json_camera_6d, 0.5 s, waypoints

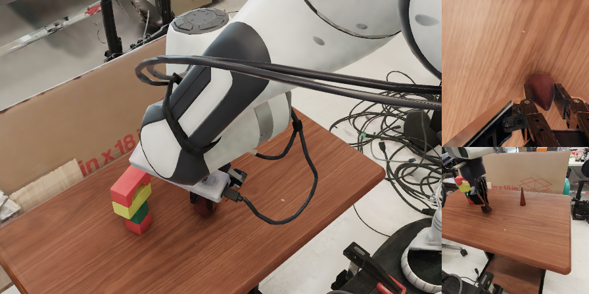R -27 84 893, -1 68 73, -90 -33 30, 30. Camera 730, 0 -70 -72
{"arm": {"position": [-0.027, 0.084, 0.893], "rotation": [-0.441, 0.651, -0.617, -0.897, -0.329, 0.295], "gripper": 0.030}}

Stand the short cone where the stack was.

{"arm": {"position": [-0.030, 0.081, 0.893], "rotation": [-0.442, 0.644, -0.625, -0.897, -0.318, 0.307], "gripper": 0.000}}
